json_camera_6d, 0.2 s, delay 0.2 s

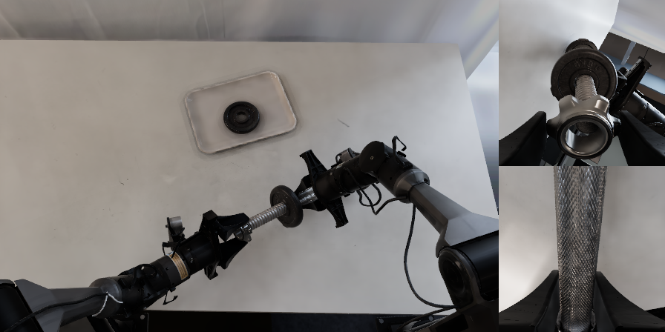R 114 69 876, -53 35 78, 44 89 -11, 25. L -18 127 798, 79 -34 52, 5 -80 -60, 56. Camera 930, -1 -41 -91
{"right": {"position": [0.114, 0.069, 0.876], "rotation": [0.729, -0.284, 0.622, 0.438, 0.893, -0.106], "gripper": 0.025}, "left": {"position": [-0.018, 0.127, 0.798], "rotation": [-0.617, -0.498, 0.609, 0.049, -0.797, -0.602], "gripper": 0.056}}

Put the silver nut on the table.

{"right": {"position": [0.114, 0.069, 0.876], "rotation": [0.729, -0.285, 0.622, 0.439, 0.892, -0.106], "gripper": 0.000}, "left": {"position": [-0.020, 0.127, 0.796], "rotation": [-0.609, -0.506, 0.611, 0.044, -0.791, -0.611], "gripper": 0.051}}
